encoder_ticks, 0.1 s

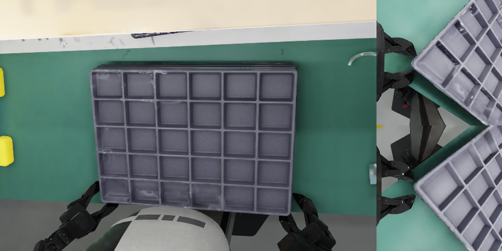R joints 91 -19 -14 -134 17 4 27, -21 -251 22, 30 33 -89, 74 -67 0, 34. L joints 89 20 14 -138 -20 10 -30, 0 239 23, 28 -36 -89, -79 -61 0, 34. Camera 453 -205 989, -26 21 -94, -6 -98 -20
3084,1827,1885,519,2243,2092,2354,34,3062,2270,2209,477,1817,2156,1706,34

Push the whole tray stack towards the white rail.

3061,1797,1886,490,2231,2148,2366,33,3048,2277,2207,465,1832,2183,1708,33
